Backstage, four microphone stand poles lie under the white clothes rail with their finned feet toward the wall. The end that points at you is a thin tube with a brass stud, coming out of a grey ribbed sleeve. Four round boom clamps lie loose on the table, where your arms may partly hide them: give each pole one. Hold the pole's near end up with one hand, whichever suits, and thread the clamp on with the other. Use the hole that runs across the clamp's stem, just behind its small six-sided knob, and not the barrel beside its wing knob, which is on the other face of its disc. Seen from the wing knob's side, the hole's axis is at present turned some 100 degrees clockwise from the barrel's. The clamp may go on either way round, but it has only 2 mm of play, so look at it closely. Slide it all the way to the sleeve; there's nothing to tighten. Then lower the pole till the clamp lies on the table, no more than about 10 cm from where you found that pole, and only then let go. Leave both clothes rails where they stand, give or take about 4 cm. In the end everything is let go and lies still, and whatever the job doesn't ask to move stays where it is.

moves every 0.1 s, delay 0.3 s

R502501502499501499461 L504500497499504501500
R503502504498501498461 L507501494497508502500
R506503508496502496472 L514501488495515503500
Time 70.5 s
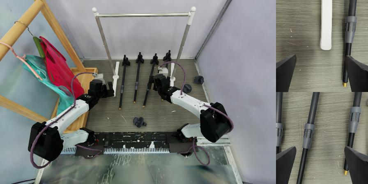C561 R532678372495553584600509500087 L442683358507563577599486503087

R506502511495503495500 L520500484494521504500
R506497515495503495500 L524497482493526504500
R505494516496503495500 L526494482494528504500
R506494516497503495500 L527492482494528504500
R506496515496503494500 L527494480493529504500
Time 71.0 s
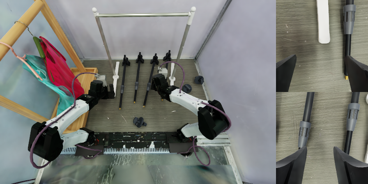C561 R534681374499558581600505498048 L445685353515570570599489490087

R507496515496503494500 L528496479492529505500
R507495516497503494500 L527497478492529505500
R508494516497503493500 L526498476492529505500
R508495516497503493500 L526498475492529505500
R509495517497503493500 L526498475492529505500
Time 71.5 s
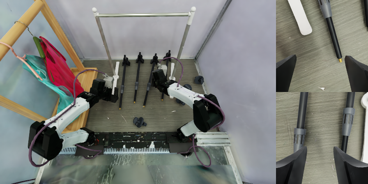C561 R535682379505564577600500493048 L455684347533577554590491458087

R511496517497503493500 L527498474491529504500
R512496517497504493500 L526499473491529504500
R512496518498504492500 L526499472491529504500
R512497519497504492500 L527499471491529504500
R514498519497504492500 L527499471491529504500
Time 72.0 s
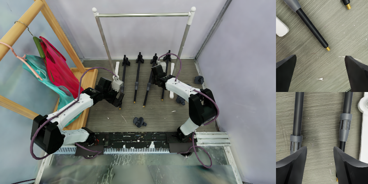C561 R537683385510568573599495491048 L464684339543584533573490432087

R515499520496504491500 L528500470491528504500
R516500520496504491500 L527501469491528504500
R517502521496505490500 L528502468491528504500
R519503521495505490500 L528502467490528504500
R521505522494505490500 L529503467490527504500
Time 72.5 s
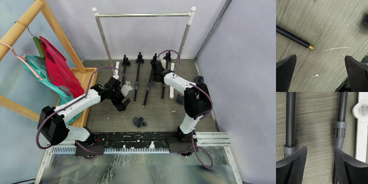C561 R540685391516571569599489488048 L473685331544589512551486415087

R522506522494505489500 L530503467490527503500
R523507521493505489500 L528504467490526503500
R523507519493505489500 L525504469491523503500
R521505516494505489500 L521503473492520503500
R519503513495504490500 L517502477492517502500
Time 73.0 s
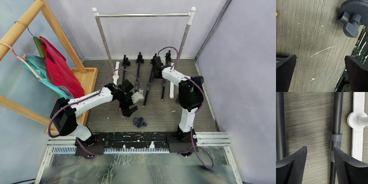C561 R545691400525575561597480484048 L486689320538592488520479404087

R517501510496503491500 L514500480493514501500
R515500508496503492500 L511500483494511501500
R513499507497502492500 L509499484494509501500
R512498507497502493500 L508498486495508501500
R512498507498502493500 L508498487495508500500
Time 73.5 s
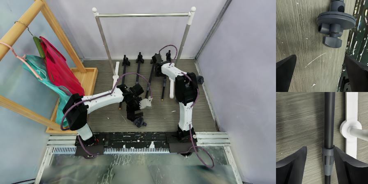C561 R550694405532577556595474482048 L492691315533592478505475403087

R512497507498502493500 L507499487495508501500
R512497507498503493500 L508499486494508501500
R510496505499502494500 L506498488495506500500
R508495504499502494500 L504497490495504500500
R508494501500501495500 L501496491496503500500
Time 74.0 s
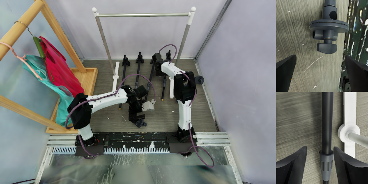C561 R552696407535577553594470481048 L495692312529592474498473404087

R507494502500501495500 L501496492496503500500
R506494502500501495500 L501496493496503499500
R506494502501501495500 L501496493496502499500
R506494502501501496500 L501497494497502499500
R504496501500501497500 L501498495
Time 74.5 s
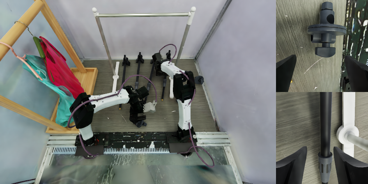C561 R553696407536578552593469481048 L496692311529592472496472404087

R502497501 L500499497
R501498501
hold
R500502499
R499502499
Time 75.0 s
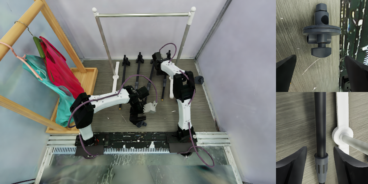C561 R554694408540576552592466480048 L497691310529590469494469405087

R499502499
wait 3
R501504502 L502504499
R503507505 L504507497
R507513509 L508514494500499499500
R509517513 L511520492
R508517517 L512524491
R508513518503499502500 L511523493
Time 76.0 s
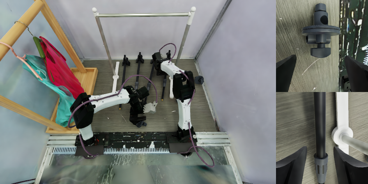C561 R555697408541576550591464481048 L497692309529590469494469405087

R504509518504498502500 L510520495501497499500
R500502516505498503500 L508514498501497498500
R497501516505498503500 L506512498501497498500
R496502514504498503500 L506511498
R497504514504498503500 L505513497
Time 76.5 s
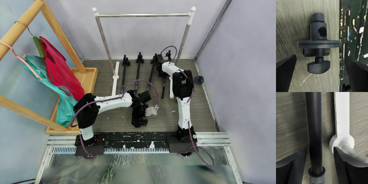C561 R560703411543576548590462480048 L500698306530590468493469405087

R498505514503498503500 L505513497
R499504514504498504500 L505514496
R498503513504498504500 L504512497
R496502511503498504500 L503509498
R496502509503499504500 L502507499
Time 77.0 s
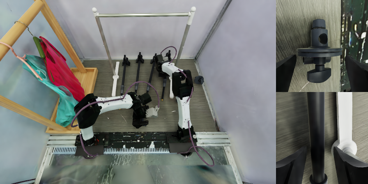C561 R560705413543576549590462480048 L501701306531590469493469405087

R495502507502498503500 L501506499
R495502507502498503500 L500505499
R495502507502498503500 L500505499
R496502506502499503500 L500503500
R496502505501499503500
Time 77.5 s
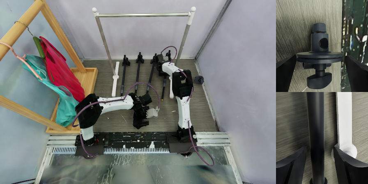C561 R561705414542575550591462480048 L502703305531590469494469405087

R497502503
R497502502
R499501500
hold
R501501499
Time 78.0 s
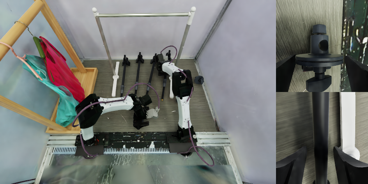C561 R560705416539576552592465481048 L502703305532590469495469405087

R501501498
R500501498
R500501498
R501501498
R501501498
R501501498
hold
R501501499
R501501498
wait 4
R501501499500501500460 L500500500500500501460
R500501499500501500460 L500500500500500501460
R501500499500500500464 L500500500500500501460
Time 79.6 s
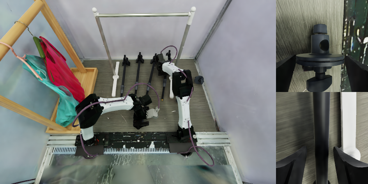C561 R560706416539576552592466481042 L502704305531590470495470405082

R499500499500500501481 L500499500500500500460
R499500499500500501480 L500499500500500500460
R498500499500499500480 L500499500500500500460
R498497499498500501490 L500492500501500499490
R499494498496500501490 L500485500503501498490
